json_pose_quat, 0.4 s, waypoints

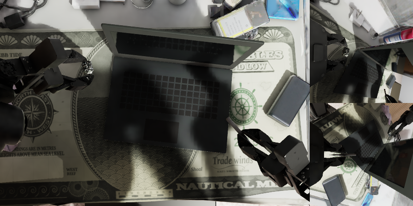R 274 -240 78, 45 39 -80, 65 -76 0, 10. L 453 173 71, 25 -53 -81, -91 -42 0, 44. Camera 302 1 848, 7 -1 -100, 0 -100 1
{"right": {"position": [0.274, -0.240, 0.078], "rotation": [0.108, -0.890, -0.332, -0.295], "gripper": 0.010}, "left": {"position": [0.453, 0.173, 0.071], "rotation": [0.167, 0.801, -0.513, 0.262], "gripper": 0.044}}

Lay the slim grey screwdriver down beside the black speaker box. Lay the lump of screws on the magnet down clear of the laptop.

{"right": {"position": [0.264, -0.289, 0.047], "rotation": [0.104, -0.895, -0.320, -0.293], "gripper": 0.000}, "left": {"position": [0.472, 0.215, 0.042], "rotation": [0.169, 0.792, -0.527, 0.257], "gripper": 0.000}}
